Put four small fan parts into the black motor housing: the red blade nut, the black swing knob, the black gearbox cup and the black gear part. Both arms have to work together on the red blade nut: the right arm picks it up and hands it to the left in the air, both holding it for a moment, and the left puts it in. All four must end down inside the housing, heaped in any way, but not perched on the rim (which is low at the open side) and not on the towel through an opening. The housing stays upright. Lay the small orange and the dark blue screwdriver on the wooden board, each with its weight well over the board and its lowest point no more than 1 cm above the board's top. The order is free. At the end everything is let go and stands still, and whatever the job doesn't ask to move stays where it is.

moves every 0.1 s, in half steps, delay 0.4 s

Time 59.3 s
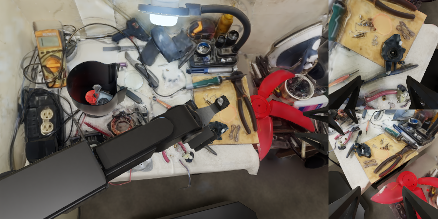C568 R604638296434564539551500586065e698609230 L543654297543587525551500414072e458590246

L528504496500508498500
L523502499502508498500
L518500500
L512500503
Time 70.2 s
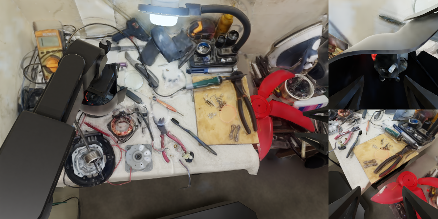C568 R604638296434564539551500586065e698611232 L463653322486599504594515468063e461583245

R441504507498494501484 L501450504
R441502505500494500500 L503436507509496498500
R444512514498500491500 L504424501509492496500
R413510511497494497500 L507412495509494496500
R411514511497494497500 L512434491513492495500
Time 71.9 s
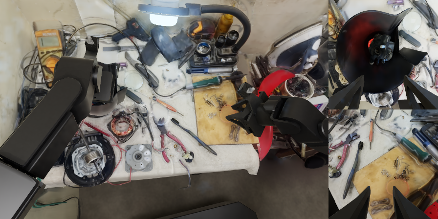C568 R558651308448580531552501585035e657631275 L470636312494596527600506498063e447574227

R427518522496500491500 L510480492
R432518521495500493500 L506488499
R457508519 L504488501
R465506517499502496500e462468516 L504488501
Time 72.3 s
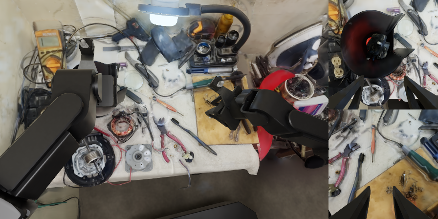C568 R545654312453584528552501585035e643629283 L473630308496593536600501507063e444573222

R468506515499502494500e462462514 L504488501
R464500514499500494500 L502488500
R467502509 L502492500
R475506509499500496500
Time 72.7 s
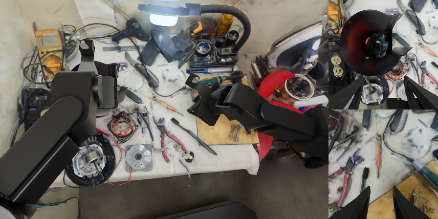C568 R535658314456586526553502585035e631627287 L473630308497593536600501506063e444572221

R480504506e476478507
R478500505e478474507
R482496506
R482500506498500498500
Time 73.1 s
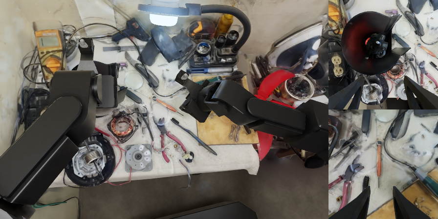C568 R530659316459587525553501585035e626623288 L473629308497593536600501507063e444572221

R481502504
R485498503
R492494500e491484502
R494494501e493484503
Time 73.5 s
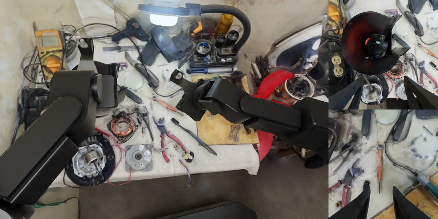C568 R527660317459588525553501585035e623621289 L473629308497593536600501507063e444572221

R497492503
R497496503
R498496502
R498496502
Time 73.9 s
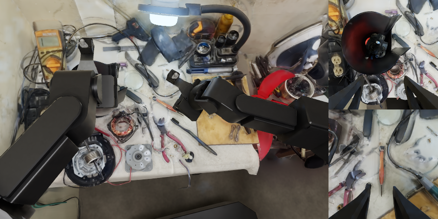C568 R526660317460588524552501585035e621620289 L473629308497593536600501507063e444572220

R496496501
hold
hold
hold
hold
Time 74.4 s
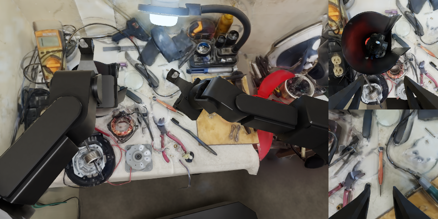C568 R526659317460588524553500585035e621619289 L473629308497593536600501507063e444572220

hold
R485524505
R471550512500502500500
R471568510
R482578508
R494568507497504497500
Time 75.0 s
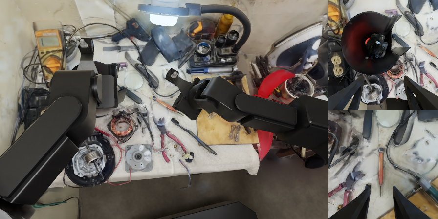C568 R524660318459588525553500585035e619620290 L473629308497593536600501507063e444572221

R499552506
R500532502
R500522498
R502514498
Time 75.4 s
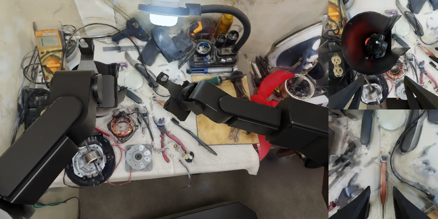C568 R519670320459588525553500585035e614623289 L473629308497593536600501506063e444572221

R501512496
R501514496
R503512497
R503512497498500498464
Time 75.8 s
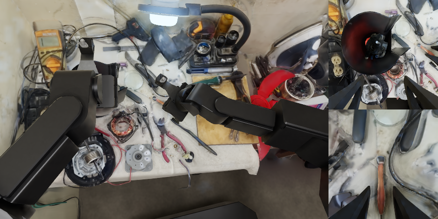C568 R519673321460588525554500584035e613625289 L473629308497593536600501506063e444572221

R503510497498500498464
R500504498500500500479
R500504498500500500494
R500504498498498500494
R500504498498500500494
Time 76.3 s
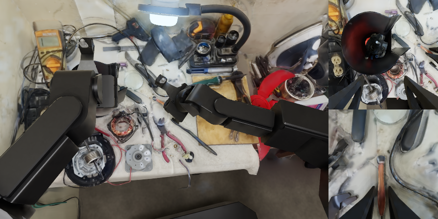C568 R519674321460588525554500584007e613626289 L473629308497593536600501506063e444572221

R509488490
R515474479
R513436480
R514404493504500501494
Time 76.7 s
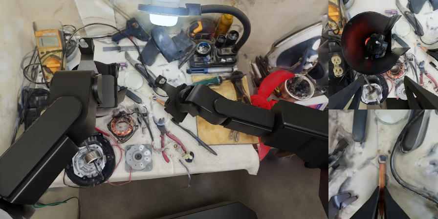C568 R519674321460588525553500585006e613626289 L473629308497593536600501506063e444572221

R532388503505518503494
R544384496507528506494e536450504
R531432489505514503494
R510466494505500503494
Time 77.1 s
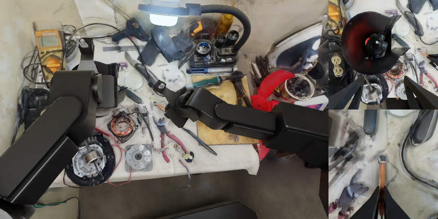C568 R520670315463590523554501584006e614624289 L473629308497593536600501506063e444572221

R505480503
R507482506
R507482506
R507482506
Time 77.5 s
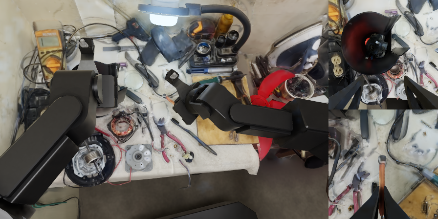C568 R525658314465589528564501576006e617619290 L473629308497593536600501506063e444572221

R506482508
R505486507
R503494503
hold
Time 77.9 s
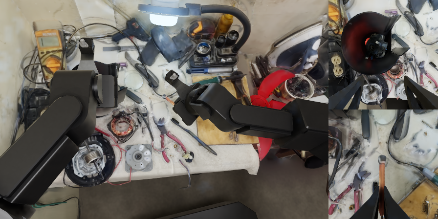C568 R525657314465589528564501577007e617619290 L473629308497593536600501506063e444572221

hold
hold
hold
R527504490
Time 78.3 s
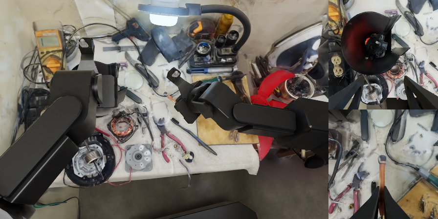C568 R526655315465589529564501576007e619618290 L473629308497593536600501506063e444572221

R554508477
R545510482
R541516474
R549520464e551494491
R569524460e571492485
R549520476
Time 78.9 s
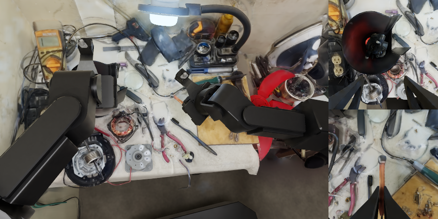C568 R533654314465588531565499576007e626618289 L473629308497593536600501507063e444572220

R537514474
R546520470
R557526468
R545542475
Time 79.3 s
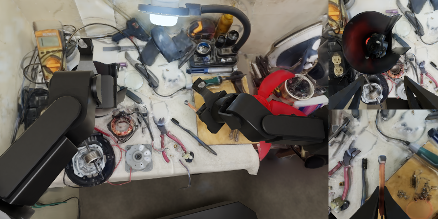C568 R544657309465588531566500575007e636618287 L473629308497593536600501507063e444572220

R523546479e523512491
R515546481e514512493
R513532487
R507530489
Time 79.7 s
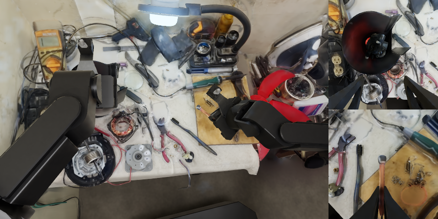C568 R552659305464588531565500576007e644618284 L473629308497593536600501507063e444572220

R504532491
R504536491
R506532493
R503530495
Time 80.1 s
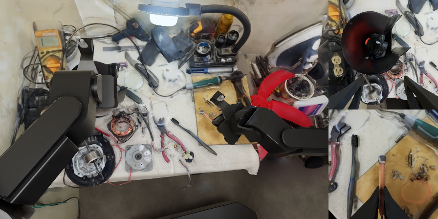C568 R554663304463588531565500576007e647620283 L473629308497593536600501507063e444572220

R505532497
R505532495
R507524497497500497514
R506518499498500498514
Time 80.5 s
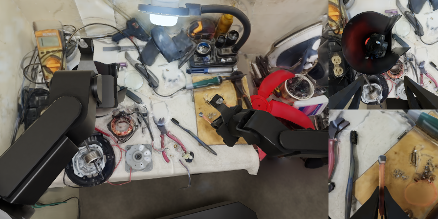C568 R554666303463588531565500576007e647621283 L473629308497593536600501507063e444572220

R506516501498502498512
R504516499
R503516497
R502516498
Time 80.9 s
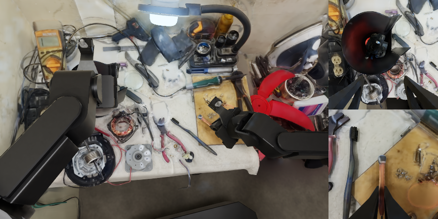C568 R554668302463588531564500577018e647622283 L473629308497593536600501507063e444572220

R502514498
R502508500
hold
hold
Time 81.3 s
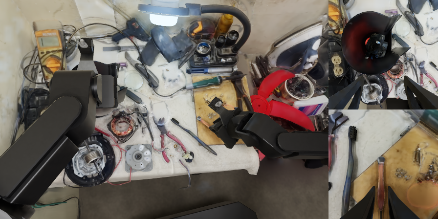C568 R554669302463588530564500577020e647623283 L473629308497593536600501507063e444572220

hold
hold
R501472496
R504442493
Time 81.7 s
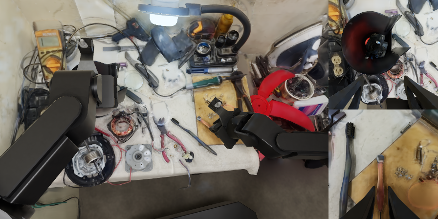C568 R554670302464588530564500577020e647622283 L473629308497593536600501507063e444572220

R472422506501498504520
R439410523502496509520
R419440531500496508511
R414468528501496506500
R424484528499498506500
R428482529
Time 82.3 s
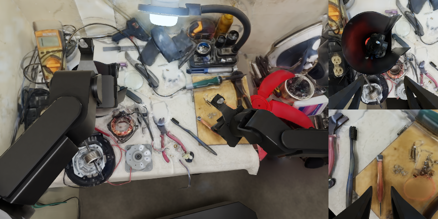C568 R553662304465589528565501576038e644619284 L473629308497593536600501506063e444572220

R423478532499500506500
R422478529498498508500
R423482530498500508500
R425484530499500506500
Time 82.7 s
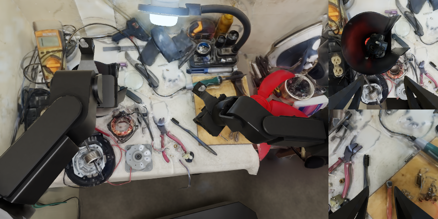C568 R539660309463589527564504577039e632618288 L473629308497593536600501506063e444572221

R422484527499498506500
R422482527499498506500
R426484528497500505500
R430484527497500505500
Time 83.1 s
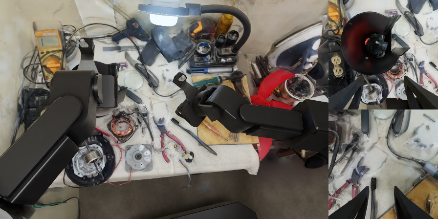C568 R525660314459588525563507578039e620618290 L473629308497593536600501506063e444572221

R451482518
R460482515
R460480513501500506500
R457480509499500506500
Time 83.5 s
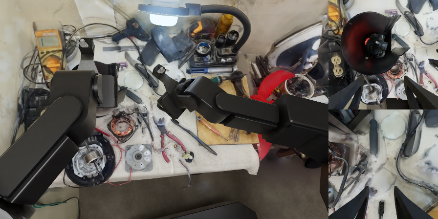C568 R511660319457588522561510579039e608618290 L473629308497593536600501506063e444572221

R462480504
R470480505
R472480504
R472480504501498504500
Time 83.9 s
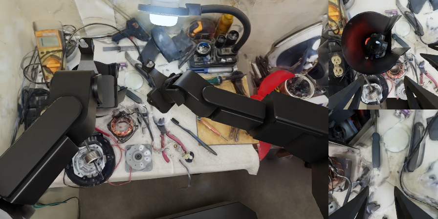C568 R505661321456587521561512578039e601618289 L473629308497593536600501507063e444572221

R471480502501496506500
R473480500
R477480501
R480480497
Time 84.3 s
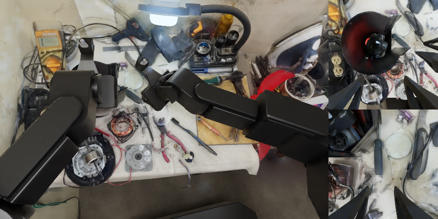C568 R502661323456587521562512578039e597618289 L473629308497593536600501507063e444572221

R482478496
R485476494
R485478494
R485478493
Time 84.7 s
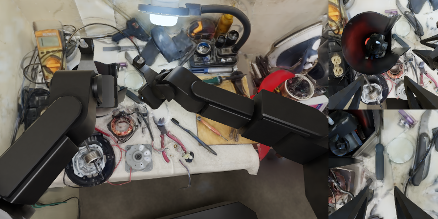C568 R500661324455587521561513578039e595617289 L473629308497593536600501507063e444572221

R485478493
R489482495
R493490496
R497496497
hold
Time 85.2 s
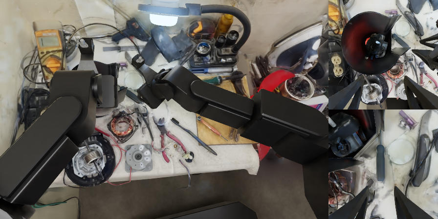C568 R499659324454586521561513578039e595617288 L473629308497593536600501507063e444572221

hold
hold
R489524502
R476550505
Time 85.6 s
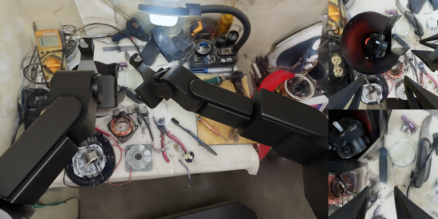C568 R498658323454586521560513579039e593617288 L473629308497593536600501507063e444572221

R478572507
R486586507495502495500
R500578510495504493500
R504558511497504495500
R503536507
R505530503
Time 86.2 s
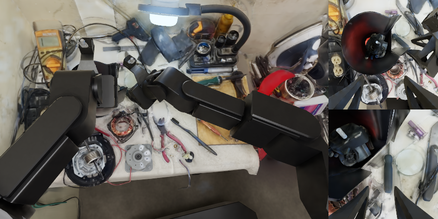C568 R492665324451585520558515580039e589619287 L473629308497593536600501506063e444572221

R506524499
R506522499
R507520497
R507520497
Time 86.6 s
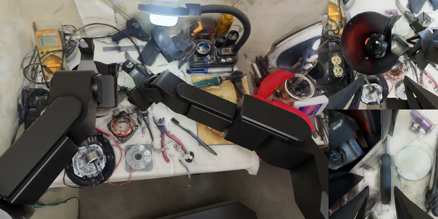C568 R491670326451585520559515579039e587622286 L473629308497593536600501506063e444572221

R507520497501500496467
R505516497498500498467
R502508498498500500481
R502504500500502500488
R503504503500502500488
